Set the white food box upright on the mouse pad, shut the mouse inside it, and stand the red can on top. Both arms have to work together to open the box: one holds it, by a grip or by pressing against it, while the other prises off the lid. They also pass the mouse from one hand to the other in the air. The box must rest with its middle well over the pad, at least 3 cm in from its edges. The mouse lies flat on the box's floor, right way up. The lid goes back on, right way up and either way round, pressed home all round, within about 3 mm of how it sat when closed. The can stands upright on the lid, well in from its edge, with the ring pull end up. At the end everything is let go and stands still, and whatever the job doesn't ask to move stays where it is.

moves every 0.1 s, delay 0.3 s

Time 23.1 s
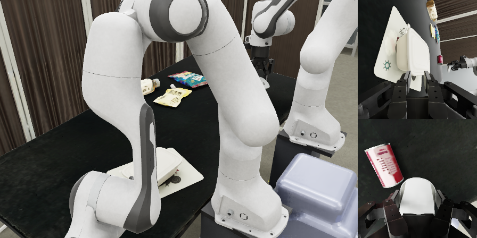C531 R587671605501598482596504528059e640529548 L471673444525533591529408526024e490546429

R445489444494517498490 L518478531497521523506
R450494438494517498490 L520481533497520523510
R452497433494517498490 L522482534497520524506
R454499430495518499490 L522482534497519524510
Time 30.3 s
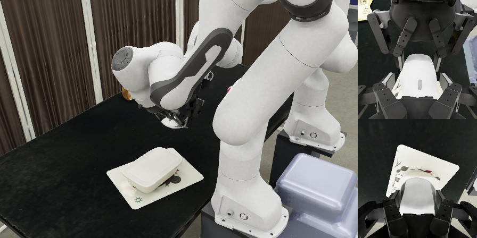C531 R498657502470588463580502440059e601529535 L494652498535582545580499440071e563530434

R499499498 L499499500500500501460
R499499498 L499499500500500501460
R499499498
R499499498
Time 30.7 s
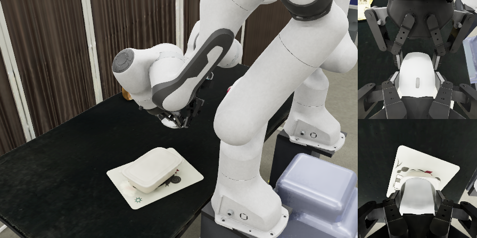C531 R498657503470588463580502440059e601529535 L494653498534582546581499441057e563530435

R499499498
R499499498
R499499498
R499499498
R499499498
R499499498
R499499498
R499499498500500500522
R499499498500500500522
R500498499500500500522 L496498496
R501497502501500499515 L494496493
R506492509501501499505 L485492482
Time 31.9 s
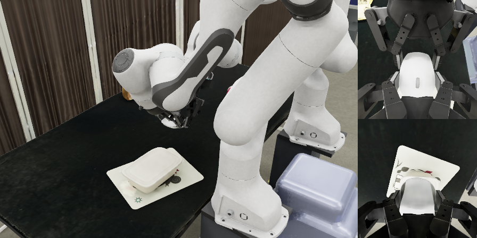C531 R498657503470588463580502440059e601529535 L494653498534582546581499441057e563530435

R510487515 L476488472501501499490
R514484520503497503500 L461492464502502497490
R518484525504493506500 L449498460504502495490
R520492525506487512490 L437511461505503492490
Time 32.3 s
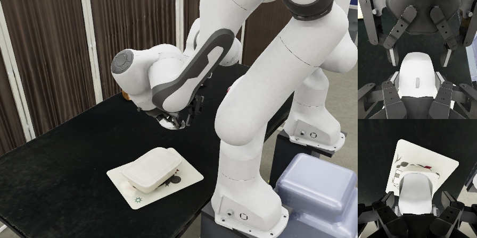C531 R497654500470587462581502441081e602528536 L492653495532583546581501442057e562530436

R520500525508481517490 L429524462506504490490
R518508524510477522486 L424533463506505488490
R517514523512475524493 L421539463506506487490
R515516522513474526488 L419542464506506487490
